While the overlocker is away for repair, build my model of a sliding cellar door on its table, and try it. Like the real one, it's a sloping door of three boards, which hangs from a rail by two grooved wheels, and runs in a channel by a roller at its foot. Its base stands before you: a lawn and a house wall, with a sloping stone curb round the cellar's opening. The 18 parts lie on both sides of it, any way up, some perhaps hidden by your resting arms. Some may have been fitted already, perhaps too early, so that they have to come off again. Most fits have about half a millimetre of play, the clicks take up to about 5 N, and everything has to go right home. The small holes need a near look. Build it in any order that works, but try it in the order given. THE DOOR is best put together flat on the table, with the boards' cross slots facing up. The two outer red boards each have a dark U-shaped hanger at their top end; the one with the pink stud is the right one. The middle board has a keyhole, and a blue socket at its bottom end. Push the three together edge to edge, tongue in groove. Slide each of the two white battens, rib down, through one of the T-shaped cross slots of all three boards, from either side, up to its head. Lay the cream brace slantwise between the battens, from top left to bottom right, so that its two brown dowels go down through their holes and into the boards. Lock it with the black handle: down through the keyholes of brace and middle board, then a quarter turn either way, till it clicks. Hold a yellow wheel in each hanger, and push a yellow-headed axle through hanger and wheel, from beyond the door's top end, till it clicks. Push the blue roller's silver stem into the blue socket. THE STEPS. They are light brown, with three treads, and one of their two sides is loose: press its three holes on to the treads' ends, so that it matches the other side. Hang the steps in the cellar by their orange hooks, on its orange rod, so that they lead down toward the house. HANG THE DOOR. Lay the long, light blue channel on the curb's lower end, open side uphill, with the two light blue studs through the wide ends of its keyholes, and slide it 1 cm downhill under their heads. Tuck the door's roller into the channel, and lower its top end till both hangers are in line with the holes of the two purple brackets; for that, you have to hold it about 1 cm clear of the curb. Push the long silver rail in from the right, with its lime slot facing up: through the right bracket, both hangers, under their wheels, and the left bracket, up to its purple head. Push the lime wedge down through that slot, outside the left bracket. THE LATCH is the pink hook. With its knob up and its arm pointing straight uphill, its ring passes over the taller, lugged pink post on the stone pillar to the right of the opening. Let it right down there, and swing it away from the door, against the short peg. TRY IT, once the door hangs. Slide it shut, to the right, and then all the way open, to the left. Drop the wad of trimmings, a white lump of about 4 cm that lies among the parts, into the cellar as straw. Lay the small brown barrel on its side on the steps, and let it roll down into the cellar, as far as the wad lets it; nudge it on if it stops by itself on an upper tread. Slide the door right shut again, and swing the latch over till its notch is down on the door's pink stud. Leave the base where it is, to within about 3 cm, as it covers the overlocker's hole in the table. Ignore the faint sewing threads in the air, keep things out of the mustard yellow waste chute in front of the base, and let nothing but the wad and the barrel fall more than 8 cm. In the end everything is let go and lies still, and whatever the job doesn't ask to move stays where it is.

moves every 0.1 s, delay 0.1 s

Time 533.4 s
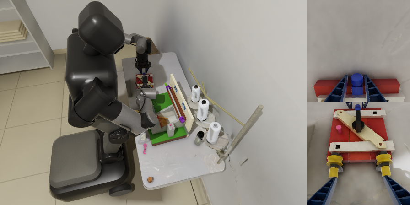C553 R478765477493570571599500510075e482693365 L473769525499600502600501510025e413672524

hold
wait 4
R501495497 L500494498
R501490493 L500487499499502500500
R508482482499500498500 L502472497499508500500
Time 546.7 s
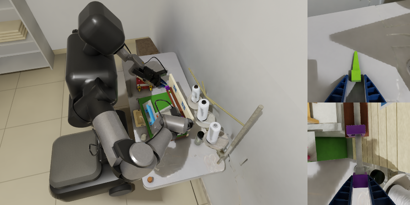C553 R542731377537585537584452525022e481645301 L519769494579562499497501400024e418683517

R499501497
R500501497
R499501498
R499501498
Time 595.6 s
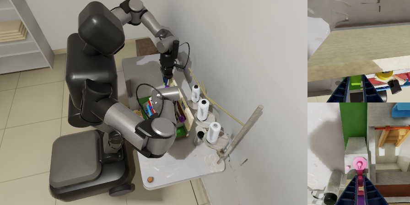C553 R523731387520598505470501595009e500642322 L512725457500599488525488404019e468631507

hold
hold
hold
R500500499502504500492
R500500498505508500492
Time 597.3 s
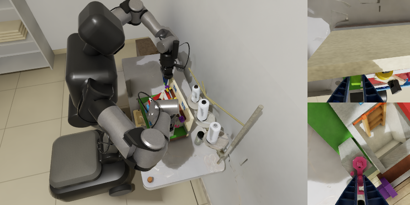C553 R523731383522595523530471591008e490639309 L512725457500599488525488404019e468631507

R499501498505510502492
R499501498507513502492
R499500498506510501492e491504492
R499501499505510501492e491505493
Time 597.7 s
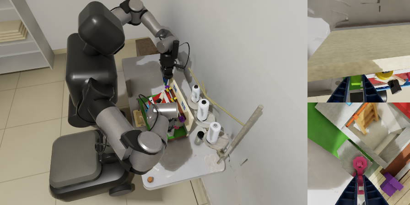C553 R523732382523593527543465583008e488639306 L512725457500599488525488404019e468631507

R499501498506513502492
R499501499506509502492
R498501499506509502492
R498501498507513502492
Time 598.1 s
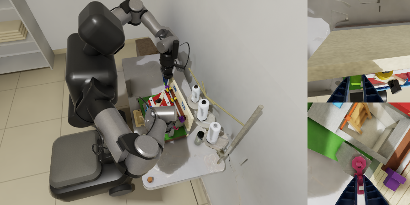C553 R523732382525592531557460572009e485640304 L512725457500599488525488404019e468631507

R498501497505510502492
R498501497501504501492
R498501498
R498501498
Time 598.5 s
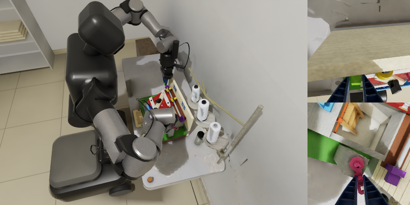C553 R523732382528590533563457565009e484640303 L512725457500599488525488404019e468631507

R498501498
R498501498
R498501498
R498501498
R498501498
R498501498500501501514
R498501498500501501508
R499501498
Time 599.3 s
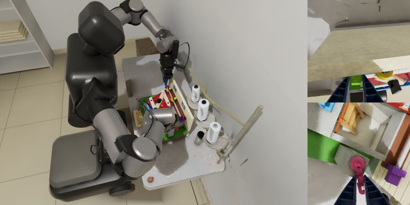C553 R522732381527591533564458565018e483640303 L512725457500599488525488404019e468631507

hold
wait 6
R499495498 L498496499
R497491497 L495492498
R494482494499499499500 L491489490501499501500
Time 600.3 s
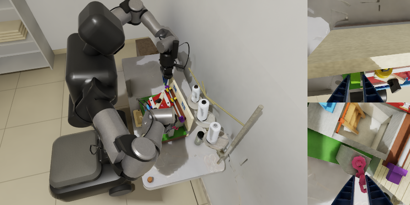C553 R522730381527591533564458564017e482637302 L511723457500599488525488404019e469630506

R491476491499498499500 L487488482502499501500
R486482493496492499500 L485494466504500501509
R483491497493487498500 L485500457506499501509
R477507502490481499540 L485505454506500502505
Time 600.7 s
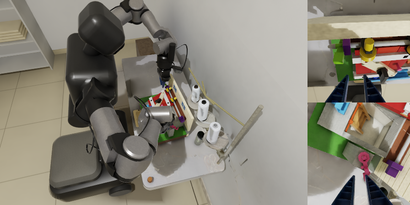C553 R516724377525592529556462573016e481634301 L506721444498600493530494405027e472628500

R474519504488476499540 L487508458505500502500e521510464
R472524507488473500524 L491507470504500501500e514511474
R471526508488472501505 L494504479
R471527508489473502500e515532515 L499502491
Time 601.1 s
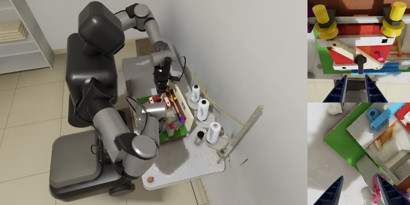C553 R504734378516597519523478595055e485641305 L501723431496600498530500405027e479630489

R471527508490473502500e513533516 L501500497
R471527507491473503500
R470527506491472505500
R473527506492472505500
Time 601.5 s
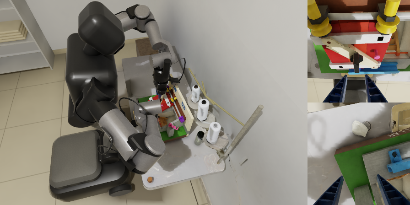C553 R492745380505600508482493598055e491652313 L501723430496600498530500404027e480630487

R473527507492472505500
R475525506493475505500
R478522506495477505500
R485515504496484504500
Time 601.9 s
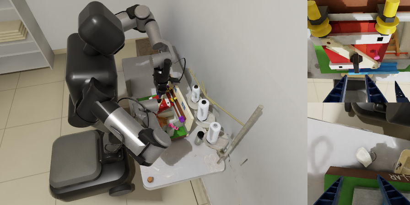C553 R481755382496600498447499585055e496661322 L501723430496600498530500404027e480630487

R490510503498490502500
R497505502499495501500
Re505496506
R502500502e505495504
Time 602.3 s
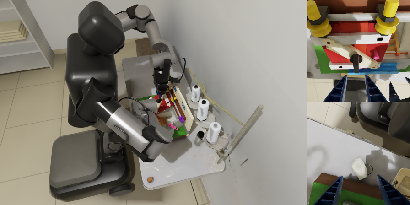C553 R479758382493600495440500580055e497663326 L501723430496600498530500404027e480630487

R502499502
hold
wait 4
L499511500501499500500
L499521500
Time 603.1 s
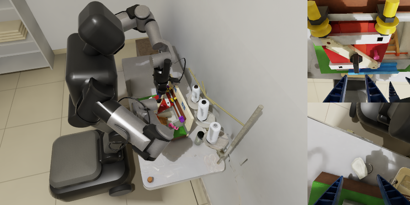C553 R479758382494600495440500580055e498662326 L502724430497600499530500405027e480631487

L496527501500500501486
L497527502500500501486
L501516489499500500493
L505506476497500500500
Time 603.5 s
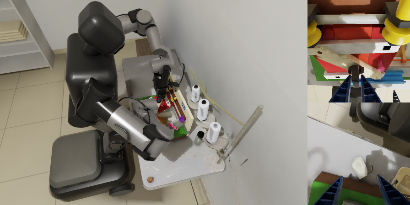C553 R479758383494600495440500580055e498662327 L502734428497600499530500405014e481636484

L508501469495500499500e505513485
L509500469495500499500e504513485
L507501470496500499500
L507501472496500499500
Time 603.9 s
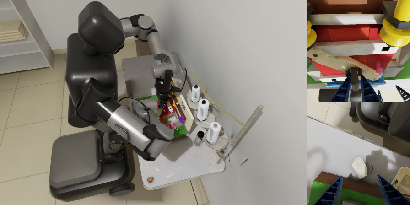C553 R479758383494600495440500580055e498662327 L506734416499600493530494405014e483640478

L505500481
L504500485
L503500485498500500500
L503500485e500507494
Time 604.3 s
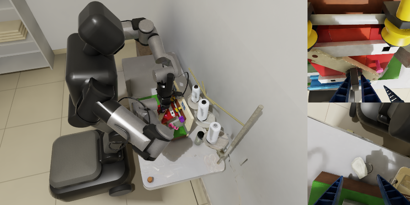C553 R479758383494600495440500580055e498662327 L508734409499600490530491405014e484642473

L503500488498500500500
L501501491
L501501493
L501501493
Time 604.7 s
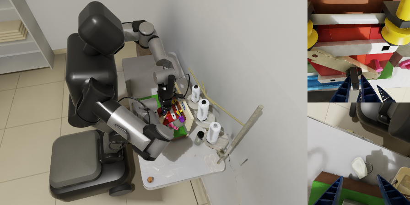C553 R479758383494600495440500580055e498662327 L509734405500599489531489405014e484643470

L501500494
L500499497
hold
L499500501499500500511
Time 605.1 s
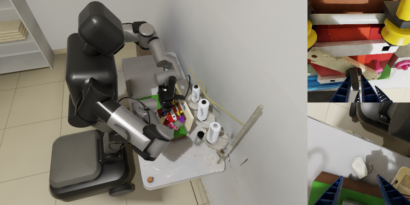C553 R479758383494600495440500580055e498662327 L509734404500599489531489405014e484644469

L498500503499500500511
L498500506499500500506
L499501504
L499501502
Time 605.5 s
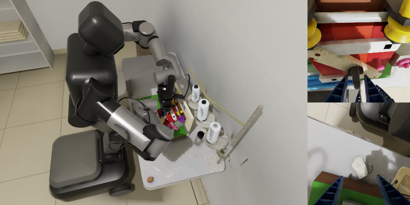C553 R479758383494600495440500580055e498662327 L509734405500599488530488405025e484644470

hold
hold
hold
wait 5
R499506500 L500500500500500499489
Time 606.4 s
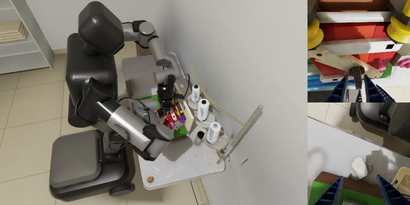C553 R479758383494600495440500580055e498663327 L509734405500599487530488405025e484644471

R498512501 L501500500500500499489
R496511499 L501500500500501500494
R497509499 L499500506501501500500
R498509498 L496499511
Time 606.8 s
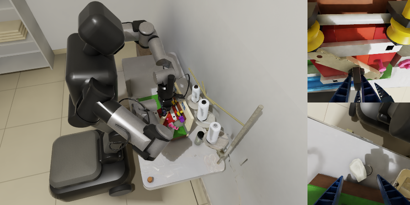C553 R479762383494600496440500580055e498664328 L509734405500599488530488405014e484643472

R498509498e503499504 L496500515502500500500
R498509498e503498504 L496501515
R501507498 L496501513502500501500
R500506498 L496501513
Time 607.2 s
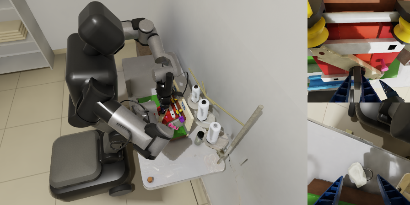C553 R478765383494600496440500580055e498665329 L507734411500599490530490405014e483642476

R499506499 L495500514502500500500
R499506499 L495500515503500500500
R499505498 L496500515
R499504498 L497500513502500500500
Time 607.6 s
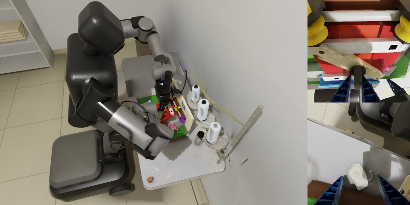C553 R479767383494600496440500580055e498666329 L505734417499600492530493405014e483641479

R498504498 L497500513
R499503499 L496500514502501501500e497504511
R499502499 L496501516e497504511
R499502499 L496501513501500500500
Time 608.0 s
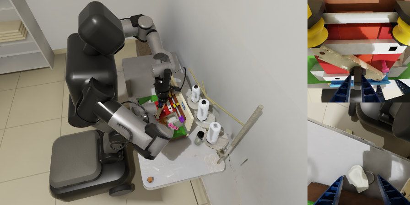C553 R479768383494600496440500580055e498666329 L503734422498600495530496405014e482641483

R498502499 L497500512
R499502498 L496500513502500501500
L496500514
L495501514502500500500
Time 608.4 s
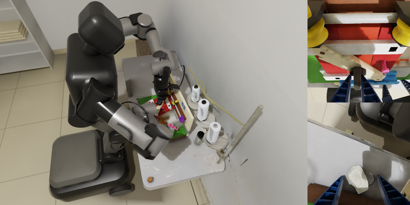C553 R478768383494600496440500580055e498667329 L502733427497600497530498405014e480640486

L495501514
L496500512502501501500
L498500508
R500500500500500499460 L498500507
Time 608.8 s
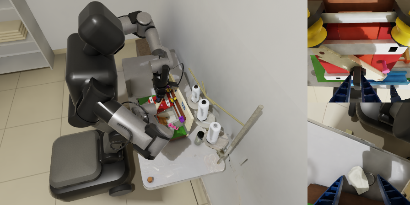C553 R478768383494600496440500580055e497667329 L500734432497600499529500404014e479640489

R500500500500500499460 L498500509
R498500500501500500460 L498501506
R498500501501500501472 L499501502
R499500500500500500471 L500501498500500500511
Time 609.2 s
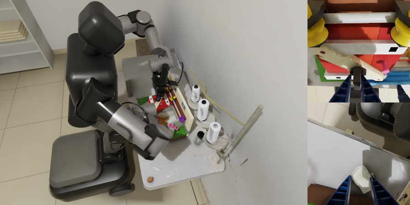C553 R478768382494600496440500580029e497667329 L500733433497600499530500404014e479639490

R501500501500500499472 L501501496500500500511
L501501495500500500506
L501498497
L500495499
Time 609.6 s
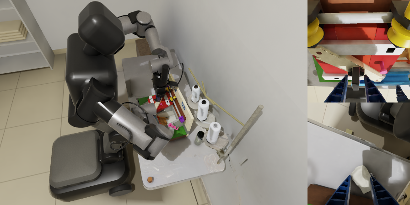C553 R478768383495600496440500580029e497667329 L500734433496600499530500405025e479639490

L501493499
L501494499
L501494499e499502502
L500495500e499502502
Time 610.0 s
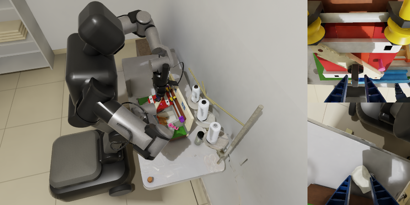C553 R478768383495600496440500580029e497667329 L500731432496600499530500405025e479639490

L500496500
L501496500
L501495499
L501495499
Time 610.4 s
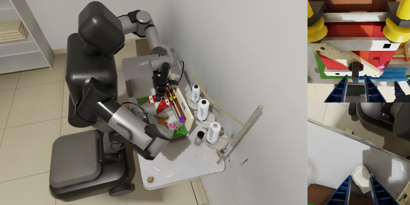C553 R478768383495600496440500580029e497667329 L500730432496600499530500405025e479639490

L501495500
L500495500
L500495500
L500495499
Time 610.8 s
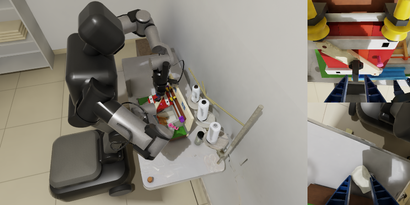C553 R478768383495600496440500580029e497667329 L500729432496600499530500405025e479638490

L501495499
L501497500
hold
hold
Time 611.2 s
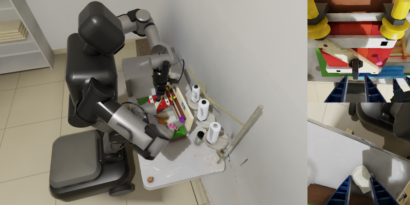C553 R478768383495600496440500580029e497666329 L500728432496600499530500405025e478637491

hold
R499495499 L500494501
R499490499 L499489502
R501479500 L494484514497500498500
R503471500 L489482525494500498500
R509464505501501497490 L483485539491499497500
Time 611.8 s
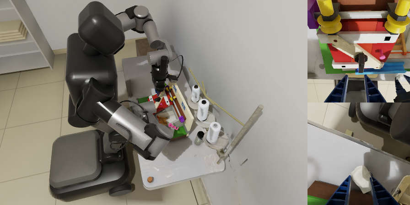C553 R477761382494600496440500580029e499663328 L498722438498600495529496405025e472634500

R515460508502502495490 L478488548489499497500
R525460515503503491490 L477491550490499497500
R533462518504504488490e512473509 L479491546491498497500e437497546
R538469524505504487490e513474512 L484494533493499499500e453499529
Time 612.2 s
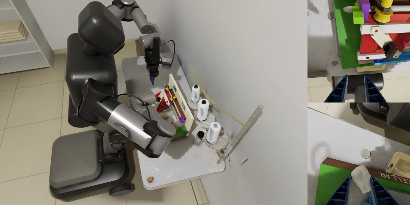C553 R486745388505600500444503583029e502655329 L489717458503598480529480406025e453630520

R544475525505504487490 L489497521495499500500
R547481528505504487490 L496498508
R550485529506505486490 L499500502
R545489527506505488490
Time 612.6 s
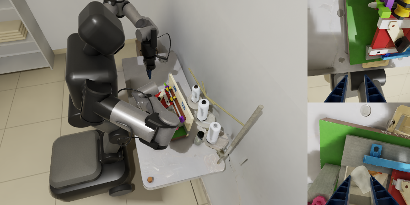C553 R504737399524597507450506587029e506649334 L487716463504597476529476407025e442629526

R540491523504504490490e507489516
R528493516503503493490e507486515
R520494510502501495490
R510498504
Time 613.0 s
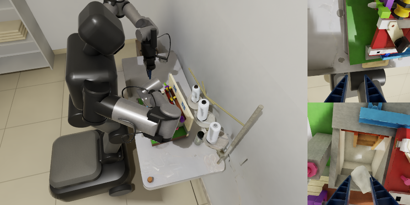C553 R516734406534593511455506589029e507646339 L487716463504597476529476407025e442629526

R504499501
hold
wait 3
R504505501
R506510502
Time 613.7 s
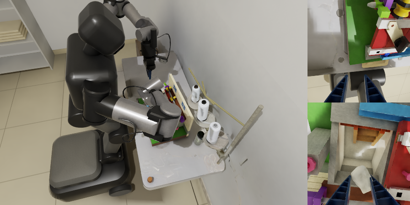C553 R517734407535593511455506589029e508646340 L487716463504597476529476407025e442629526

R505513501
R503512501
R503511501e502498506
R502507501e502495506
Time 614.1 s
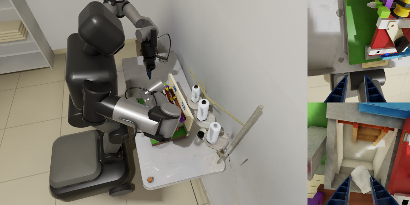C553 R519739408535593511455506589029e508648341 L487716463504597476529476407025e442629526

R504505500
R503506501
R502507500
R501508500
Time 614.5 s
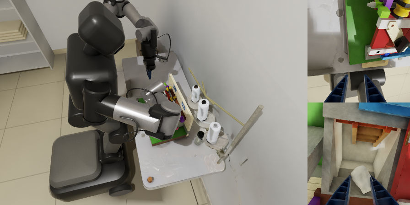C553 R520741408535593511455507589029e508648342 L487716463504597476529476407025e442629526

R502507500
R502506500
R501505500
R500505500
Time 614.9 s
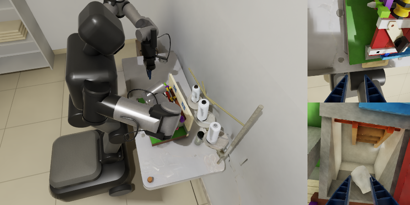C553 R521743409535593511455507589029e508649343 L487716463504597476529476407025e442629526

R501505500
R501505500
R501504500
R500503500
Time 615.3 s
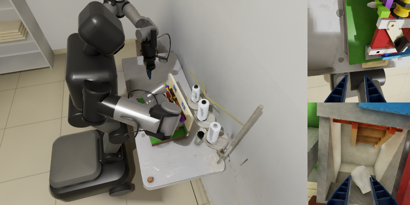C553 R521745409535593511455507589029e508650343 L487716463504597476529476407025e442629526

R501503500
R501504500
R501505500
R500505500
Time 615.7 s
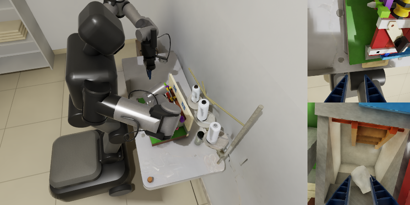C553 R522746409535593511455507589029e508651343 L487716463504597476529476407025e442629526

R500504500
R501504500
R501504500
R500503499500500499517
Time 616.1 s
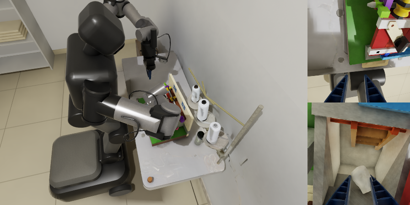C553 R522748409535593511455507589029e508651344 L487716463504597476529476407025e442629526

R500501499500500500517
R498501499500500501513
hold
hold
